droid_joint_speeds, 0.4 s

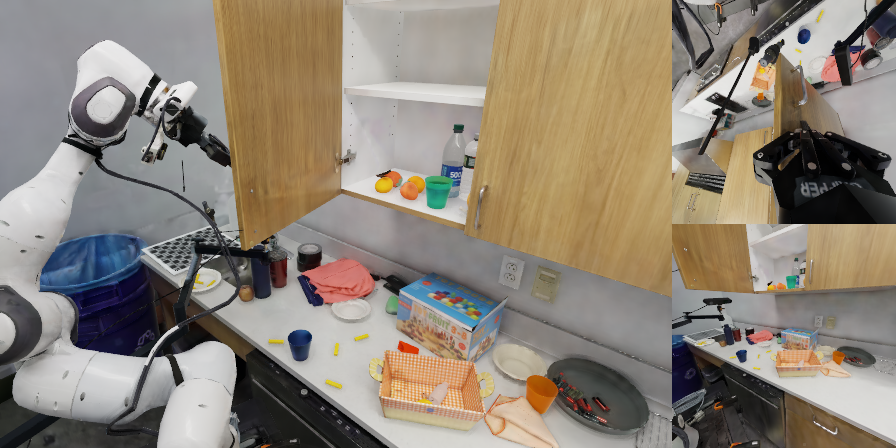R joints -25 -73 31 -103 23 83 25, 201 279 688, 68 -15 -71, 23 97 2, 0. Camera -51 -567 938, 47 78 -42, 86 -52 0

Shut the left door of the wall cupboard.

[0.05, 0.04, -0.17, -0.28, -0.03, 0.25, -0.28, 1.00]
